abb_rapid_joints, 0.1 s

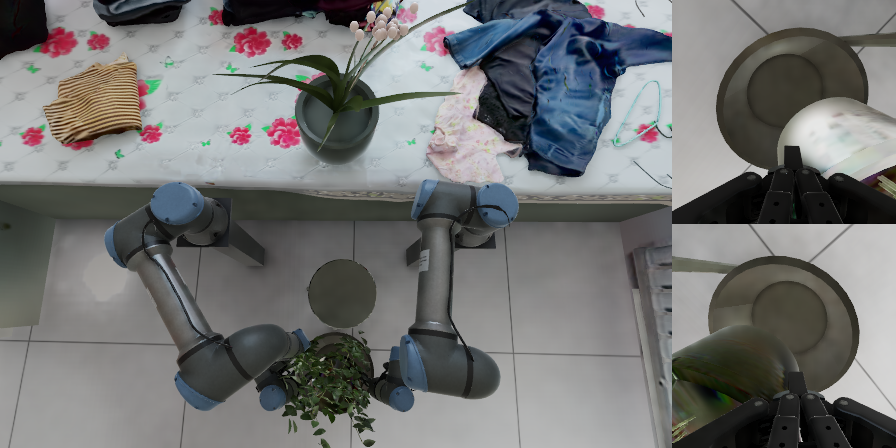R joints 81 -172 -90 -5 73 210, -544 -120 -408, 1 30 -95, -64 -73 -24, 0. L joints -234 -174 -88 2 104 -183, -543 114 -408, 0 -29 -96, 63 -74 23, 0. Camera -276 8 1126, 24 -1 -97, 0 -100 1
T_ROB_R: MoveAbsJ [81.4,-172.4,-90.3,-5.0,72.5,210.2], vmax, fine, tool0;
T_ROB_R: g_MoveTo 0.0;
T_ROB_L: MoveAbsJ [-234.2,-174.2,-88.1,2.2,103.5,-183.3], vmax, fine, tool0;
T_ROB_L: g_MoveTo 0.2;

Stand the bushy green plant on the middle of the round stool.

T_ROB_R: MoveAbsJ [81.2,-170.2,-92.1,-5.0,72.0,210.2], vmax, fine, tool0;
T_ROB_L: MoveAbsJ [-233.9,-171.9,-89.8,2.5,104.0,-183.2], vmax, fine, tool0;
T_ROB_L: g_MoveTo 0.0;
